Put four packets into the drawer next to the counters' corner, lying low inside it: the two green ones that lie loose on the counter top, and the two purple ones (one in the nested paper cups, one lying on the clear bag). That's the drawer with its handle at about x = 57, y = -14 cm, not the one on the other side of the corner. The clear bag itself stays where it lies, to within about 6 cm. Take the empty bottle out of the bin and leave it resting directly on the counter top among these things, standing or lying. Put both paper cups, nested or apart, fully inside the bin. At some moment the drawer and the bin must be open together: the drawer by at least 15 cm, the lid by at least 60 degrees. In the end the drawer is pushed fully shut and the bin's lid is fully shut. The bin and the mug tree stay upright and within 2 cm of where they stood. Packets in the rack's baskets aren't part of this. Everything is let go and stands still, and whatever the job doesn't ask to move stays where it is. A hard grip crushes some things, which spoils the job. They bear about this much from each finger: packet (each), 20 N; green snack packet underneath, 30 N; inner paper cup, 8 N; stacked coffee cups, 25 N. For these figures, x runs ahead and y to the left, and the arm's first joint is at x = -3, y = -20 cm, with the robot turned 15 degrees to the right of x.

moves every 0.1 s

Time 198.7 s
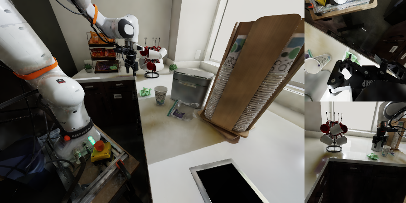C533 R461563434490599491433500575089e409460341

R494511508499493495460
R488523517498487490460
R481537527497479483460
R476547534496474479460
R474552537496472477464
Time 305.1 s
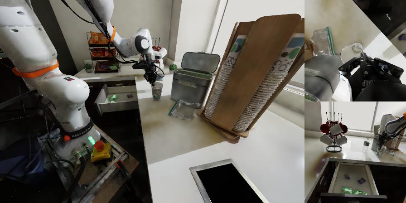C533 R503578422518598491423520560008e421462345

R501454499
R501441498
R501441498
R501446498
R500465498
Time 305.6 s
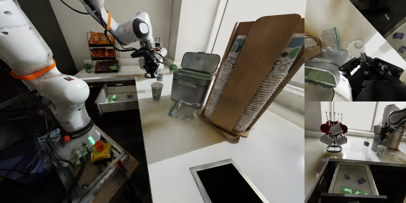C533 R503560422519598492423520560008e418461337

R500481498
R500494498497501501500
R501499499497501501500
R501499499497501501500
R501499499497501501500
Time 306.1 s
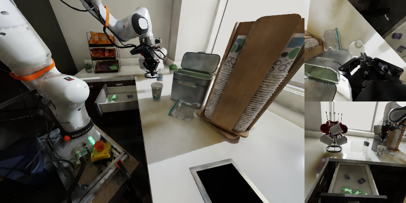C533 R502557421519598492423520560008e417461336

R502499500
R503500502
R503501502
R502501502
hold
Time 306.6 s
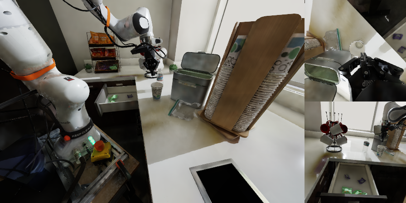C533 R503556421519598489423521560008e418461337

hold
hold
hold
hold
hold
R496511501500500500518
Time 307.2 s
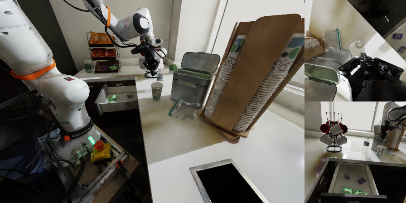C533 R503557421519598489423521560010e418461338

R493522502500500500518
R490533504500500500515
R490541506501500500506
R494545505
R498545503
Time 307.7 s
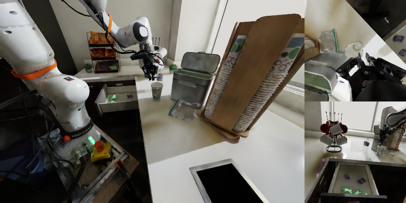C533 R500567422517598488422521559026e419461341

R502543501503501498500
R506541499503502498500
R506529498503502498500
R505517498502502498500
R503508500502501498500
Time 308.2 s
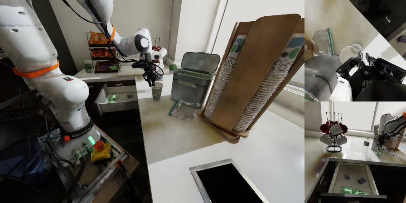C533 R501578422517598487422521559026e421462346

R502503500503501498500
R502502501503501498492
R502502500503501498492
R501502499502501499484
R500502498501500499490
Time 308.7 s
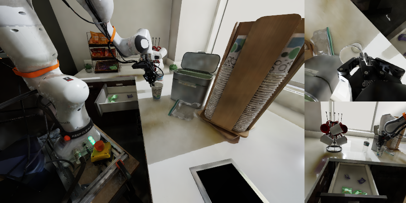C533 R502579422518598489423521561011e421462346

R499501498501500499492
hold
R499498499
R499497499
R499497500
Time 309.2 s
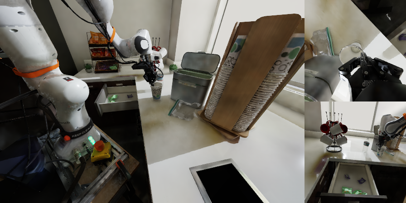C533 R502579422519598490423521561007e421462346

R499498500
hold
hold
hold
hold
hold
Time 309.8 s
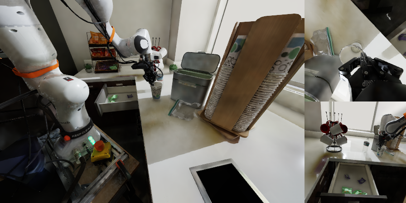C533 R501579422519598490423521561007e421462345

R500500500499500500509
R500500500499500500509
R500500500499500500496
R500500499499500501490
R501500499499500501492
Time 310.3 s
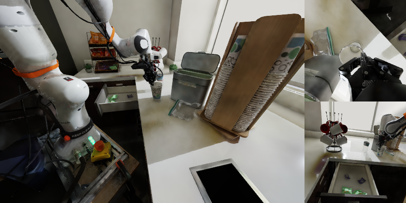C533 R501579422519598490423521560007e421462345

hold
hold
hold
hold
hold
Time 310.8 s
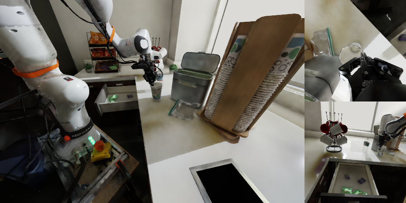C533 R501579421519598489423521561007e421462345

R501500502
R501501502
R500501502
R500502501
R500502501
hold
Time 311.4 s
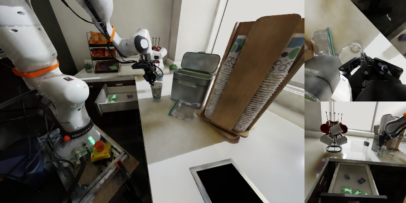C533 R502579421519598489423521560007e421462346

hold
hold
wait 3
R500491500
R500482500
R499473500
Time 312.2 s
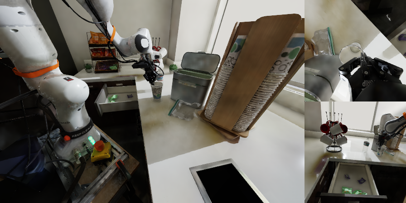C533 R502577422518598489423521560007e421462346

R498465499
R496456499
R494449499
R493450499
R493454499
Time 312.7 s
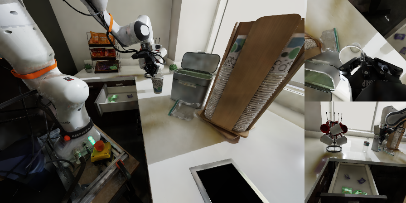C533 R503562422518598489423521560007e419461341

R494470498
R495484498
R495494498
R495498499
R495498499
